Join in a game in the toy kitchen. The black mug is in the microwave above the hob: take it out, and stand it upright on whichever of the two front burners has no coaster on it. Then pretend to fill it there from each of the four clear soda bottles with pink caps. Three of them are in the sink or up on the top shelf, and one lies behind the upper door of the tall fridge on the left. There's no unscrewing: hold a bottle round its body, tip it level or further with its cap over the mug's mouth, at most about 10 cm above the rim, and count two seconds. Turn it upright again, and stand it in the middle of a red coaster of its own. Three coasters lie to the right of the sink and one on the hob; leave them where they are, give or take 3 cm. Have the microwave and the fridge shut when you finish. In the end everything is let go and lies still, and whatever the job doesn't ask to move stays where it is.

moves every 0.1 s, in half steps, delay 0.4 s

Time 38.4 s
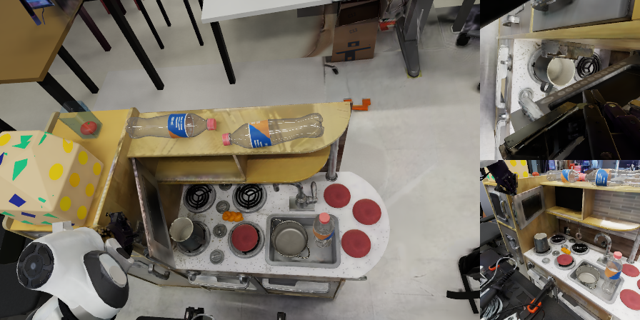C558 R393690315493591541497459591000e435572198

R599498542507510504500
R607498552509512504500
R611500564512514503500
R610504576514514504500
R602508592517512504500
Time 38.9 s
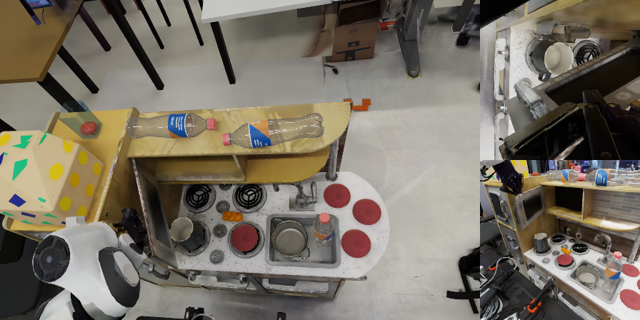C558 R404690318495591541500459591000e436572199

R595512606518512502500
R587512623519510501500
R579514634522508500500
R568514639523506498500
R557514639524506497500
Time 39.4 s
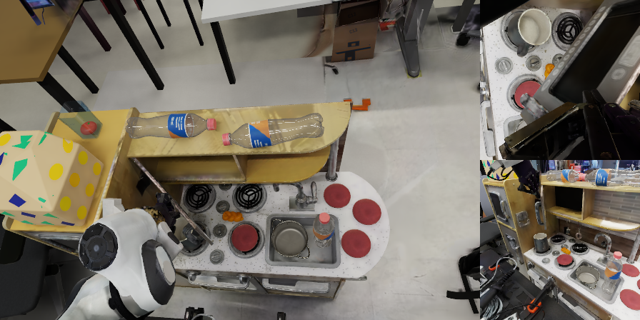C558 R424688328498587549510452587000e438573203

R540516625521504497500
R526516609518502498500
R519514594516500498500
R516512585516500498500
R514510577516500498500
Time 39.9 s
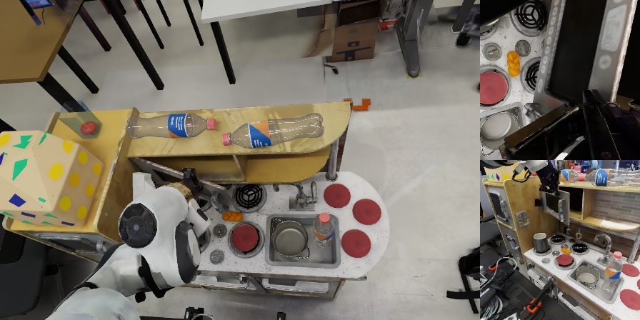C558 R437688347501581559515442580000e438577215

R513510571514500497500
R508510556511498498500
R506510542508498498500
R504508534506498499500
R504508527
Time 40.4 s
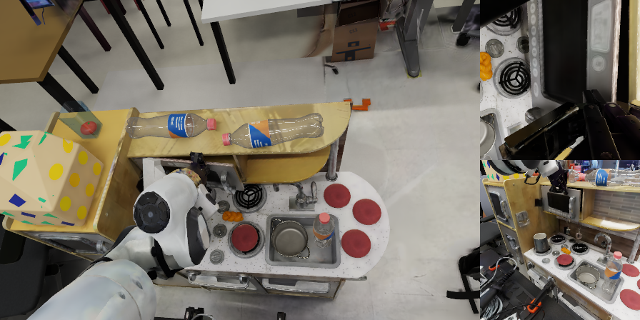C558 R440688358501576565516436575000e438582223

R503508524
R502508523
R501510520
R500508514
R501506510
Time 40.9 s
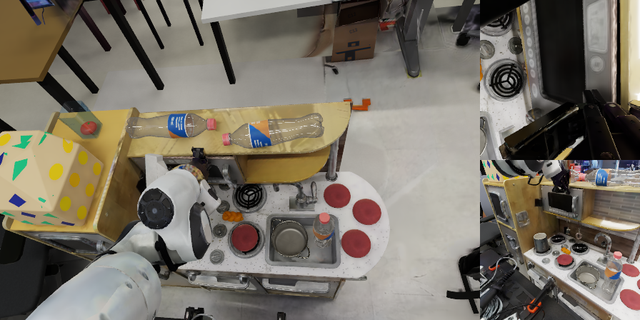C558 R441688361501575566516435574000e438584226

R502500508
R502496508
R502494508
R502494508
R499494480
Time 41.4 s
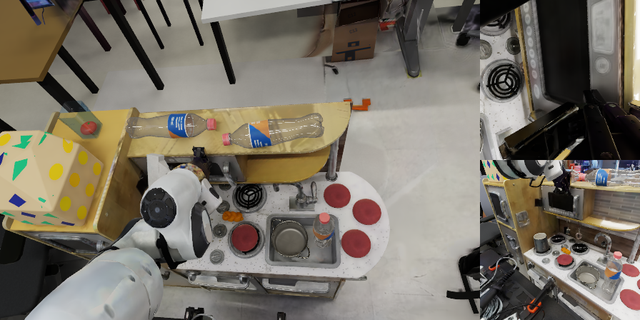C558 R441690362501575566515434574000e437584228

R496492452
R497484407497510505540
R500480363491516511540
R510464322480528523540
R518452300475536531540
R515460325475532531540
R532474322472534539540
R551492318468538548540
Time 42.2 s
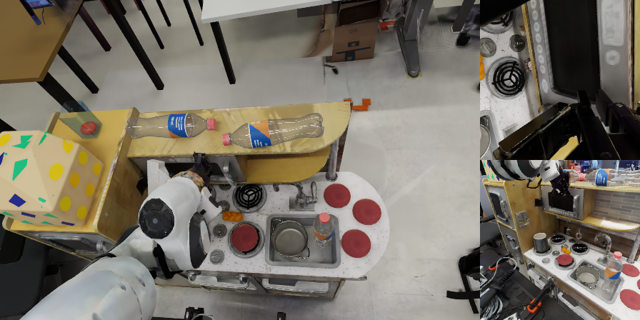C558 R442689354504575566520435573020e437581222

R574514331468536556539
R586528348470532559530
R588546383476522558521
R586562413480514559513
R581576443483508554500
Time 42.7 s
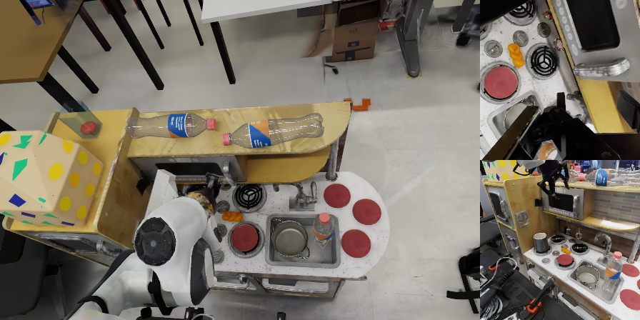C558 R454684330502584554549452572063e442573203

R557558476491502542500
R579564500493502539500
R597582514493502539500
R624608515494502542500e452606720
R644634512497504541500
